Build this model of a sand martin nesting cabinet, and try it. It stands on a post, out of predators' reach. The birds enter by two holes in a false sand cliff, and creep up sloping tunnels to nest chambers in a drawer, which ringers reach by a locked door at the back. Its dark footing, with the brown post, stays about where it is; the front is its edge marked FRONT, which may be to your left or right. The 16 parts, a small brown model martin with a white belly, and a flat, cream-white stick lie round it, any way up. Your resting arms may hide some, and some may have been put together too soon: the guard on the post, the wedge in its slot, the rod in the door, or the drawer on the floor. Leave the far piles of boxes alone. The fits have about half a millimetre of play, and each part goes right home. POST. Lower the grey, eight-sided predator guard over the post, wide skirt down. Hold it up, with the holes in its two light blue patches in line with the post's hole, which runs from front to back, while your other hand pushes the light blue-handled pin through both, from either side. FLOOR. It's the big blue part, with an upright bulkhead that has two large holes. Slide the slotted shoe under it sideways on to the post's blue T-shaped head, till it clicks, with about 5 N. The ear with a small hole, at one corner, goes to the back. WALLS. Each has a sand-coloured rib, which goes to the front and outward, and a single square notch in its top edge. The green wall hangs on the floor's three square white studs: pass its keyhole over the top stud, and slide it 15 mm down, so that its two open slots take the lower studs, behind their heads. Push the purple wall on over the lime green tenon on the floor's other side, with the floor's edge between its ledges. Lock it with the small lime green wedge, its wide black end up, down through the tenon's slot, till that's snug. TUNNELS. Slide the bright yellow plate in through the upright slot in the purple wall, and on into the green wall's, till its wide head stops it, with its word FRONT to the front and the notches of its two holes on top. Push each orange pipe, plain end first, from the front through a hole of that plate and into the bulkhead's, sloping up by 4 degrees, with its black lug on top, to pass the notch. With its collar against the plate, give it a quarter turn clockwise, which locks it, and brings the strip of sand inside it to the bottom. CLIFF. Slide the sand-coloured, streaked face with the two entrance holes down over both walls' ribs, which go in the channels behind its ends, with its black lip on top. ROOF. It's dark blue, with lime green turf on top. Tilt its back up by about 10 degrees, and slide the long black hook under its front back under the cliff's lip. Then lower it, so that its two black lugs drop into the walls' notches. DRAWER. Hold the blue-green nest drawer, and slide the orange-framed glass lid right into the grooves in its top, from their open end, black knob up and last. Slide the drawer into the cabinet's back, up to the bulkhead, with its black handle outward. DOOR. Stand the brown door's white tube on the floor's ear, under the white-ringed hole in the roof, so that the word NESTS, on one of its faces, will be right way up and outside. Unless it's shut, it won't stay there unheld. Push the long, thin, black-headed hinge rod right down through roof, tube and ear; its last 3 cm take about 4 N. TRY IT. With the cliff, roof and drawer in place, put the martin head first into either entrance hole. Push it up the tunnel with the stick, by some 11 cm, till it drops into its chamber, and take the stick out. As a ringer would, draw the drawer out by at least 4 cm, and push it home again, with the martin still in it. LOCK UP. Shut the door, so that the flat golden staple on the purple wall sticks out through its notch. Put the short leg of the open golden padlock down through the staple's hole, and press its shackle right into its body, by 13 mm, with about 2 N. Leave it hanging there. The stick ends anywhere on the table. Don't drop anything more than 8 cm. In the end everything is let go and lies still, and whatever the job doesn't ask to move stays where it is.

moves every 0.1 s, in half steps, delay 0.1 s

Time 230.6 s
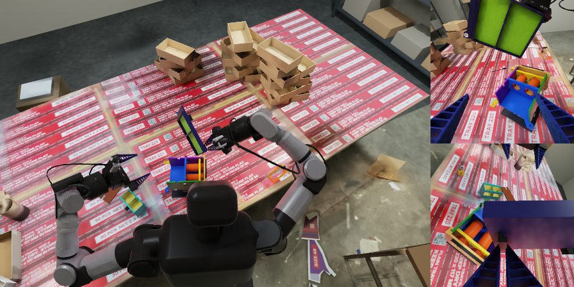C557 R478728393417553485455449573010e580710356 L420724375575525561559516421101e365746283

R451490458473490514491
R460496469479492511491
R462502469481492511491
R453506459475490512491
R462510463479492509491
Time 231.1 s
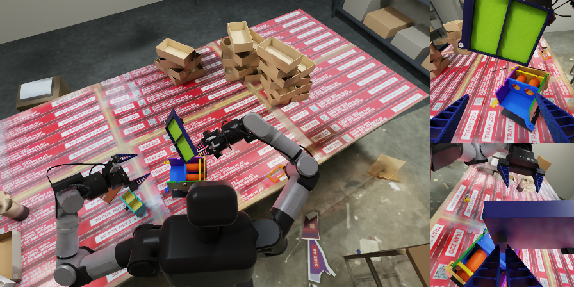C557 R467727383413539469453459578010e575715360 L420724375575525561559516421101e365746283

R464514463479492509491
R457516453475488510491
R463520455477488506491
R467520458479490507491
R465520453477490508491
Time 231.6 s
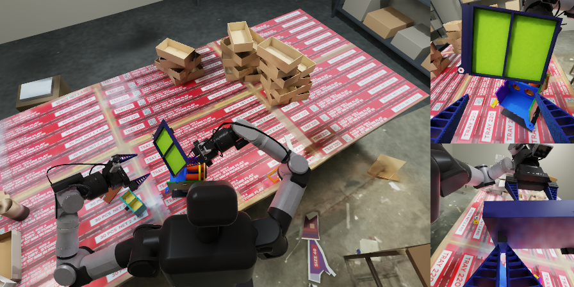C557 R457730372415525454449471581010e569722364 L420724375575525561559516421101e365746283

R467520452479488509491
R482512475488494505491
R485510479490496503491
R484508475488496503491
R486510473490494503491
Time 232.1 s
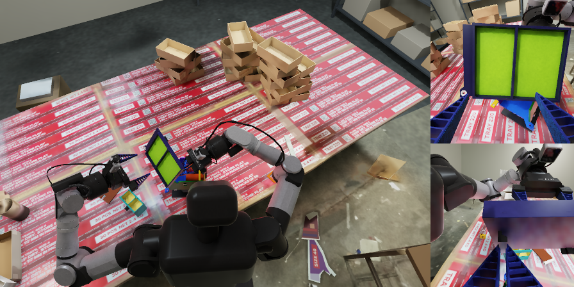C557 R451733364417513446445479580010e566730366 L420724375575525561559516421101e365746283

R489508479492496503491
R489506483492496503491
R491504485494496502491
R495504490494498502491e496500502
R495504492
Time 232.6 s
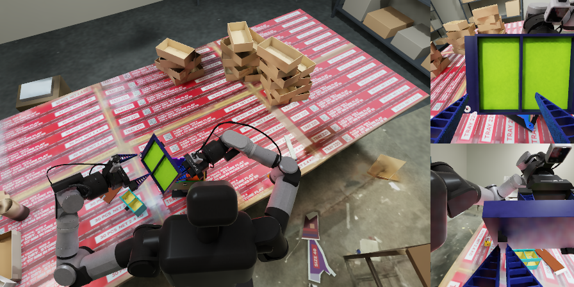C557 R448734359419508442442483580010e563733367 L420724375575525561559516421101e365746283

R495506492496498500491
R495504490
R497504490496498502491
R498504494
hold
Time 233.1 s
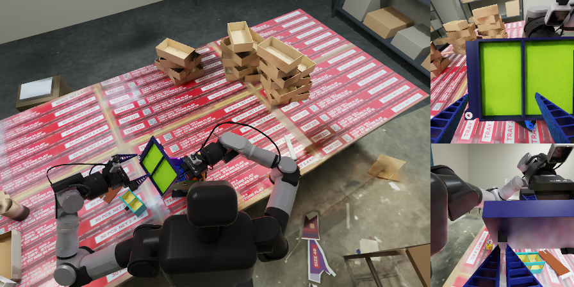C557 R447735358419505441441484579010e563734367 L420724375575525561559516421101e365746283

hold
hold
L511504511
L521508518
L525510516
L521508514
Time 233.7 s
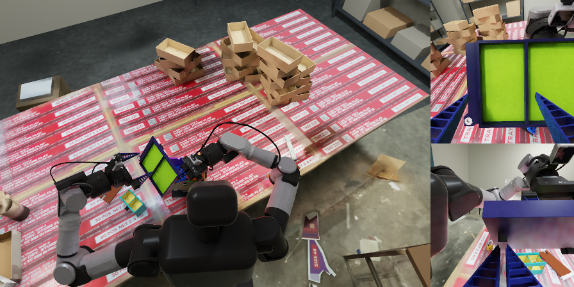C557 R447735357419505441441485579010e563734367 L422725377575525561559516421101e364746284

L517506511
L514504507
L510502503
L508502503
L510502505
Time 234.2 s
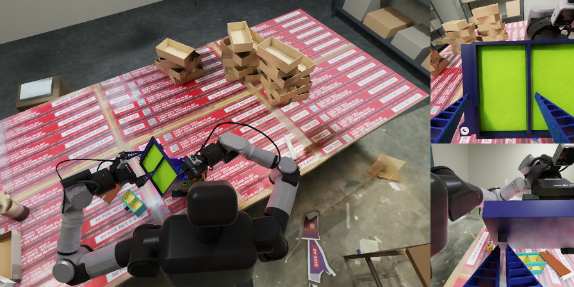C557 R447735357419505441441485579010e563734367 L425726379575525561559515421101e364744285

L510504507
L510504507
L510502505
L508500501500500500460
L504500500500500500460
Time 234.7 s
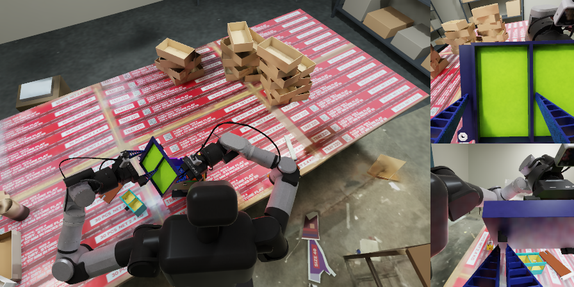C557 R447735357419505441441485579010e563734367 L427727381575525561559515421094e364744286

L502500500502500500460
L502500500502500500460
L502500500500500500460
L500500500500500500460
hold
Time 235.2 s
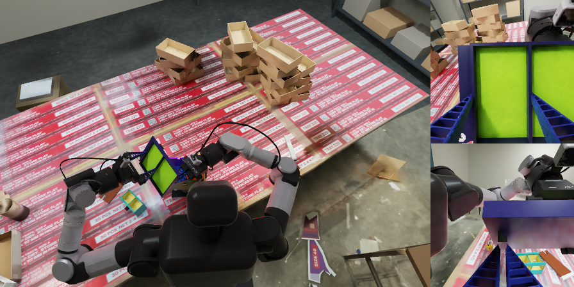C557 R447735357419505441441485579010e563734367 L427727381575525561559515421087e364744286

hold
hold
hold
R500498500500500500521
R500498500500500500521
R500500500500500500516
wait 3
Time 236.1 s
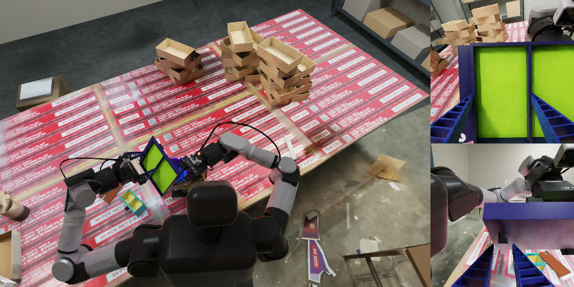C557 R447735357419504441441485579030e563734367 L427727381575525561559515421087e364744285

hold
R515500511
R529500522
R548498533504504502500
R562498532508504507500
R548498523506502506500
R548500501513504513500 L510506503488492505490
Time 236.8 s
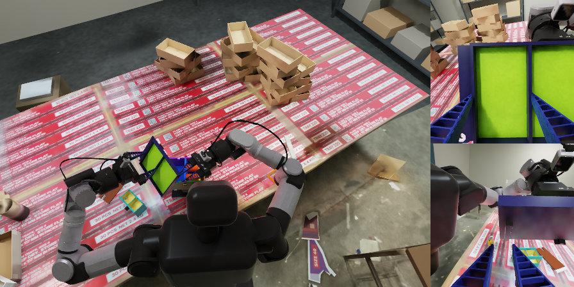C557 R457735362419504441442481579030e569735364 L427727381575525561559515421087e364743286

R559502484523506522500 L518512505477482510490
R545502485515506515500 L516508501485488511490
R543506483515506515500 L518510501483488509490
R556510478525508520500 L520514505477482510490
R541510485517506513500 L518510501485488509490
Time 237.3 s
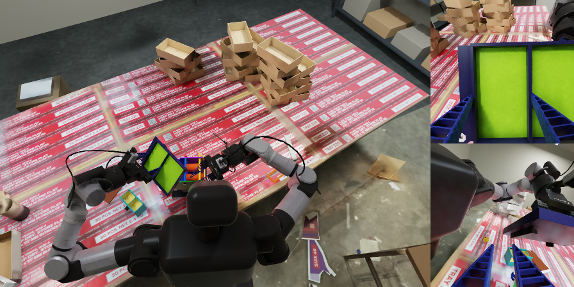C557 R470736359416501445450459576030e582738356 L431729382564541565569506428087e362732286

R541514483519506511500 L518512503485486509490
R554522480527508514500 L524516506477480510490
R539518485517506509500 L522510502485488511490
R537522487520506507500 L520512503485486511490
R549532485529508510500 L526518506479480511490
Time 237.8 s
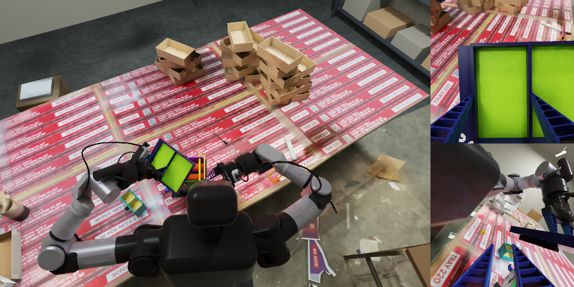C557 R481740354413502450459440569030e594739344 L436733383551556565579501438087e363717292

R537526489520506507500 L522512502487488509490
R537530491520506505500 L522512504487486509490
R547540489530508506500 L530518506479478513490
R535532492520506503500 L524512506487486511490
R532534496520506501500 L522508508489484509490
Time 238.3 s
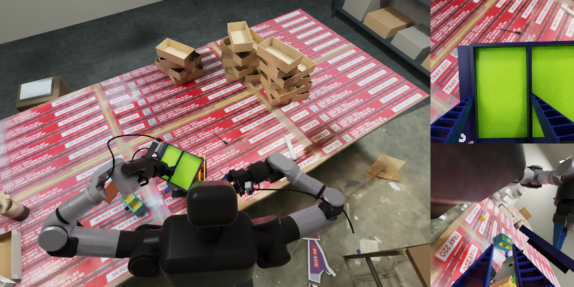C557 R492748351410506456468423555030e603737331 L442737384535570562588499452087e369700304

R544546499532508502500 L528516508481476511490
R532534500520506499500 L522508506487486509490
R530536504520506499500 L520508505487484509490
R539548509532506500500 L526514508483474511490
R530538508520506497500 L520510505489484509490
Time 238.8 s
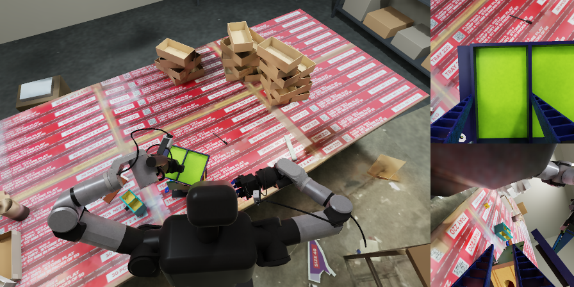C557 R501758351408514463472411537030e607734323 L448741385518581556595501468087e380687314

R531534516520506495500 L516508505489482509490
R540546523532506496500 L522512506483474511490
R533536518522506496500 L518506507489482509490
R533534520519506493500 L514506507491482509490
R540542531529508492500 L516510505487474513490
